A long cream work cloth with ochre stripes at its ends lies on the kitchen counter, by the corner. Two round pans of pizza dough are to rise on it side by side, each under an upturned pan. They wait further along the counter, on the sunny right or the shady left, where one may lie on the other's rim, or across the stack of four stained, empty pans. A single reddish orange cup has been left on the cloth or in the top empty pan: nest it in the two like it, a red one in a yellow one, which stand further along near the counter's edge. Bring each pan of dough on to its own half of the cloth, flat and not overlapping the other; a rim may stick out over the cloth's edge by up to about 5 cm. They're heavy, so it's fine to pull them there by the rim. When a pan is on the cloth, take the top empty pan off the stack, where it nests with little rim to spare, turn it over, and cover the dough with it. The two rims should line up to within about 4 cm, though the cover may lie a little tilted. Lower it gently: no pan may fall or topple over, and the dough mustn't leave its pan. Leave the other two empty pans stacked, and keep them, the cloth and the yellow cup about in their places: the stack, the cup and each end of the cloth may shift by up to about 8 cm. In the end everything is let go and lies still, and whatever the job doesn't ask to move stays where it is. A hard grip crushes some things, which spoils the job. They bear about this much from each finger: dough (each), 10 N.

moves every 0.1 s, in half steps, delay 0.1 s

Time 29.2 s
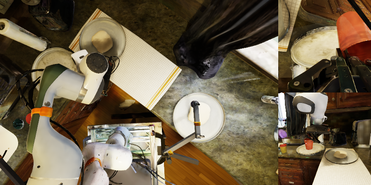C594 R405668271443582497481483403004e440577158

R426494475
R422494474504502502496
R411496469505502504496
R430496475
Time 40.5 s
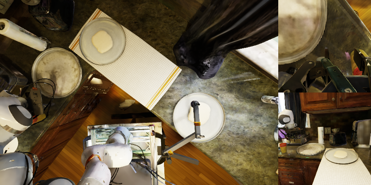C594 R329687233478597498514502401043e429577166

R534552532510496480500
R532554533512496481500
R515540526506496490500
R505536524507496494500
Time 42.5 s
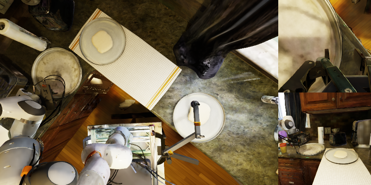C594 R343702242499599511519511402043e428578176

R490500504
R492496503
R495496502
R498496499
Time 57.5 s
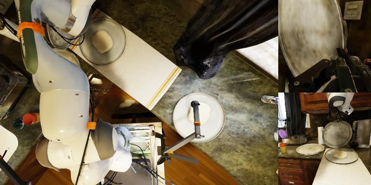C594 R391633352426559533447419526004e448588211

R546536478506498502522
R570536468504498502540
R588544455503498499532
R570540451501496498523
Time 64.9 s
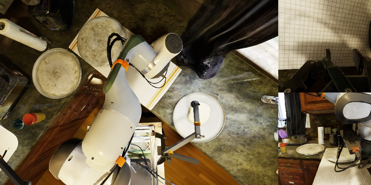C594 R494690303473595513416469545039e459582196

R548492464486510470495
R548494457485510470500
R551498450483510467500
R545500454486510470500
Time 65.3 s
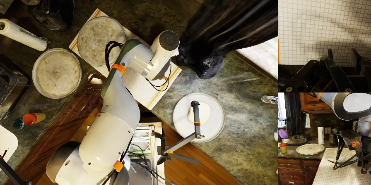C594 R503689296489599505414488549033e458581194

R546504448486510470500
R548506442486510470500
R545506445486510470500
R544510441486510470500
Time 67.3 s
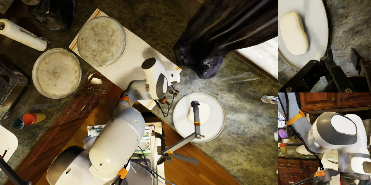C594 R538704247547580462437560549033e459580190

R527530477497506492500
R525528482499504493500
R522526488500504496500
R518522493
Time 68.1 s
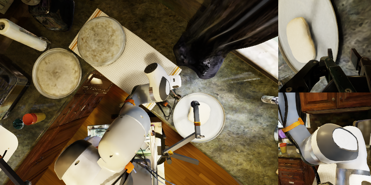C594 R543710240550575457441566547033e462581193

R513516501
R509514504
R505510509
R504508510
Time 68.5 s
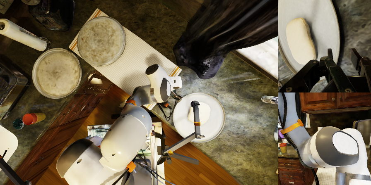C594 R544711238550575457441566547033e463582194

R504508510
R504508510
R503506508
R504504506
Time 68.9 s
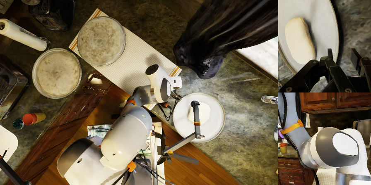C594 R545712239550576458441565548033e463582194

R502502505
R502500505
R500498504
R500498504
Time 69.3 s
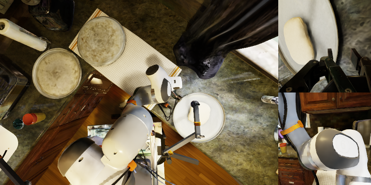C594 R545712239550576458442565548033e463582194

R501498503
hold
hold
hold
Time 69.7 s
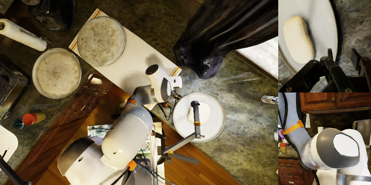C594 R545712240550576458442565548033e463582195

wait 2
R499516497
R495534496499500497500
R501542492499500497494
R507542488500498500494
R516532483
R524520480
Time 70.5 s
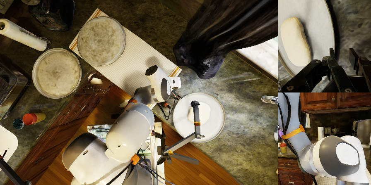C594 R546717238551574457442567547027e465584197

R527512477
R529510477
R529510477
R527512477
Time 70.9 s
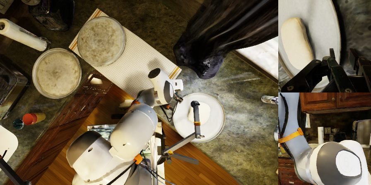C594 R550719235551574457443567547027e467584198

R520514483
R514518486
R508518492503500503472
R503518493503500503472
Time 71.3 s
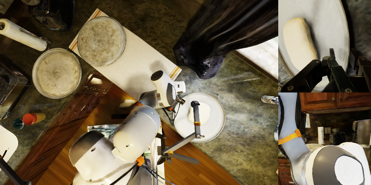C594 R553719233552574457443567547026e468585198

R503516493501500503475
R506510492501500503484
R507506494502500501493
R507504494502502501495
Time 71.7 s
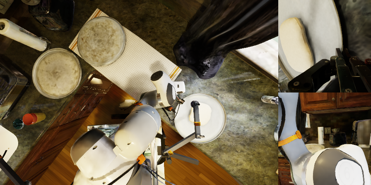C594 R552721233552574457442567547005e468585199

R504504495502502501495
R502504496502502501495
R498504499
R497504501
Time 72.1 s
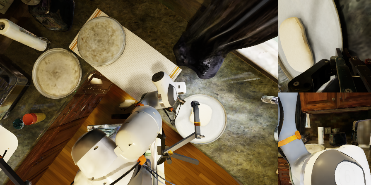C594 R554721232551575457443567547005e469585198

R495504502
R495504502
R489478506
R485450511
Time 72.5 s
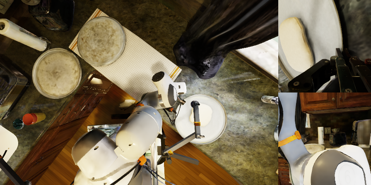C594 R554721232551575457443567548005e469585198

R485450511
R485450511
R487456505
R487460501
R487464499
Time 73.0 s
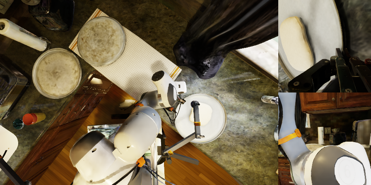C594 R553719233551575459443566549005e468584197

R487464499
R488468497
R491476496
R492486492
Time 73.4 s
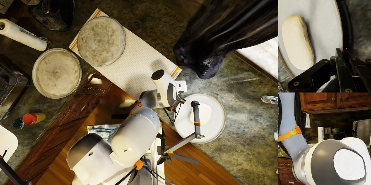C594 R552716234551575458442566548005e467583196

R494494493
R498500495
hold
hold
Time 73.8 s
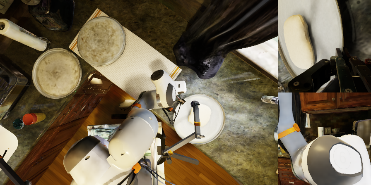C594 R551715233551575458442566548005e466583194

hold
R504502502
R504502502
R481500520500496500495
R459500541500492500495
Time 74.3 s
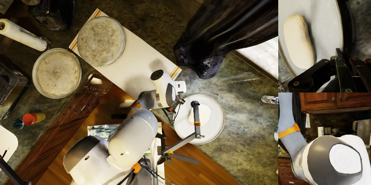C594 R551715233551575458442566548005e465583194

R443500554500490500495
R428498563502490501495
R421496564503492499495
R426496558503494499495
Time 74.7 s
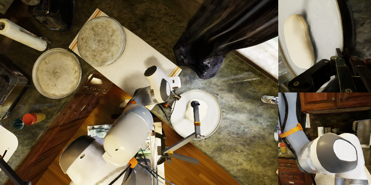C594 R544715241553575460439566544005e463583196

R423496554503492499495
R420496551503490499495
R425496544503490499495
R419496542504488500495
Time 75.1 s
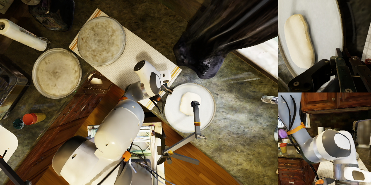C594 R533714249555575463437567540005e460582197

R417496539504486500494
R419496533504486500495
R413496531502484501495
R409496527502482501495
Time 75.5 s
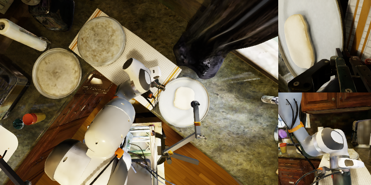C594 R521714256558575468434566535005e456581196

R414496525502484501495
R410496519504482500495
R407496515504480500495
R410496512504478500495
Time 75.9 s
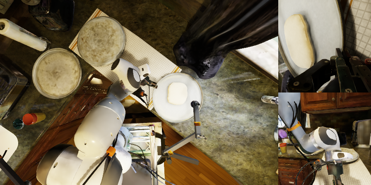C594 R509714260561575474430566527005e453580195

R407496515504478500495
R406496517504476500495
R412496519504478500495
R411498526504480500495
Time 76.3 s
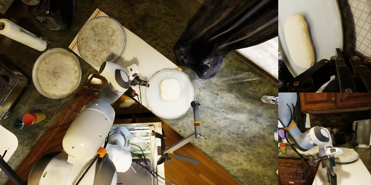C594 R495714262564575481428566519005e449579192

R410498529504480500495
R416498530504482502495
R415498536504486502495
R415498542504488502495
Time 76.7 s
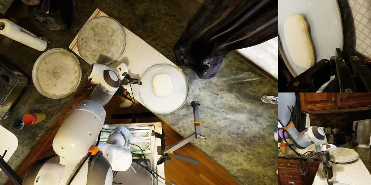C594 R482714266565575488426566511005e446579191

R421498545504490502495
R418500557502492501495
R417504563502492501495
R420510566500494500494
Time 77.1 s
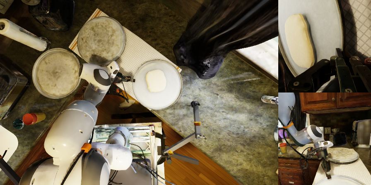C594 R471713271566575494425566507005e444579192

R422514567500494500494
R430518564
R437518558
R446518551501500503494
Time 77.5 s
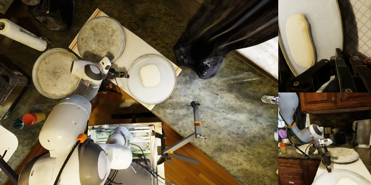C594 R462712278567574497426567504005e442581197

R453518545
R464518535
R469520528500500504494
R472524525
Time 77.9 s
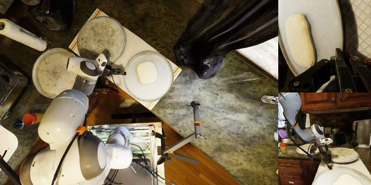C594 R457713282567574497426567503005e441582201

R470526524
R469528526
R468530525
R470528524
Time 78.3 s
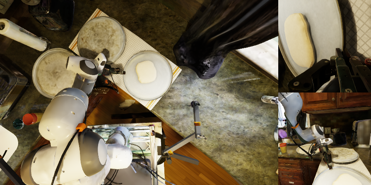C594 R456714284567574497426567502005e441583202

R474526521
R477522519
R480522516
R480520516
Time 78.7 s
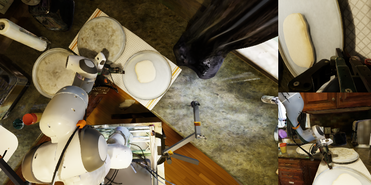C594 R455715285567574497426567502005e441584204

R480520516501500503514
R480520516501500503507
R483520515501500503506
R488520512
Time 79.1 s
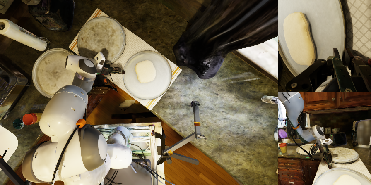C594 R453715285567575498425567502013e441584205

R495518507
R499518502
R500512500
R503506499
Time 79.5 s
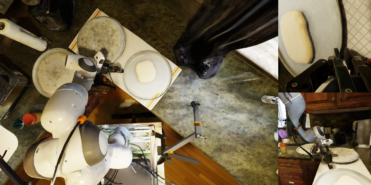C594 R452717286566575497425566502012e441585207

hold
hold
hold
hold
hold
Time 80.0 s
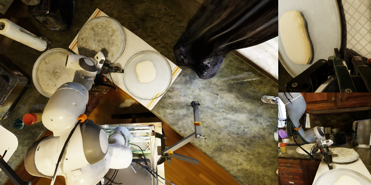C594 R452718287566575497425566502012e441586208

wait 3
R489490500
R480480502
R466462503502500501507
R457444504500502500507
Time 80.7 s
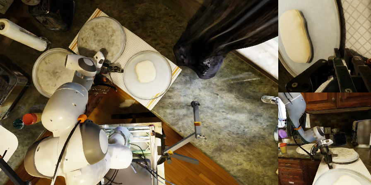C594 R451717287566575498425566502012e441585207

R441422497499506502517
R423404492497508503511
R410416482496516509512
R403432472496522516500
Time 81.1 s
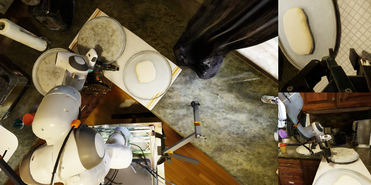C594 R443707289565576499424565506030e439584204

R415456469493522517500
R416470467495526517500
R414478466496530520500
R416482467497530518500
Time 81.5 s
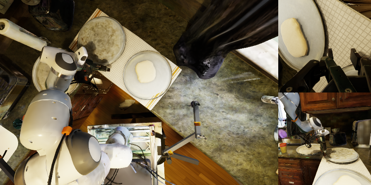C594 R430700286558581493420558515032e437582200

R411478465499532519505
R407476463500532520505
R413478465499530517500
R410476462501532518500
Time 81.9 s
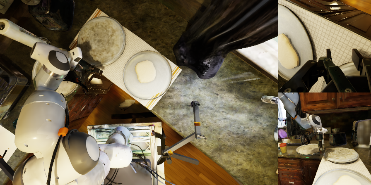C594 R418698283548587487417549527038e436582199

R407478459501534518500
R415480460502532516500
R412482457504532517505
R409484453505534519505
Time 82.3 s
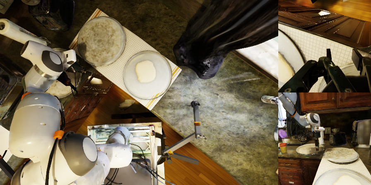C594 R406696279538591483419541541038e435582198

R416488456506530518500
R415492455507530518500
R412496450509532519500
R421500450508530516500
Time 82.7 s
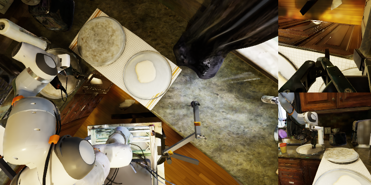C594 R393695275528594482423533554043e434581195

R422502443510530517500
R419504440512532518500
R428506444511530515500
R429508438513532516500
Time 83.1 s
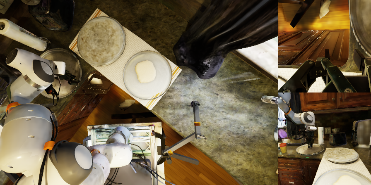C594 R381695269518597485429523567043e433580191

R428510435513534516500
R434510440512530514500
R434512435514530512500
R430514434516532513500
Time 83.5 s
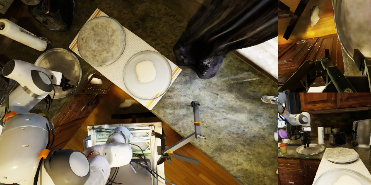C594 R371697263509599490439513578043e433579186

R438514437514532512500
R436514434514532512500
R438514437514532512500
R440512440512530512500
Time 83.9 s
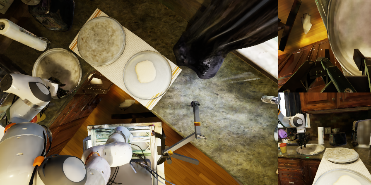C594 R360700255503600498450503586043e432578181

R459508453510524508500
R467506460508520508500
R472504469508518506500
R473504471507518505500
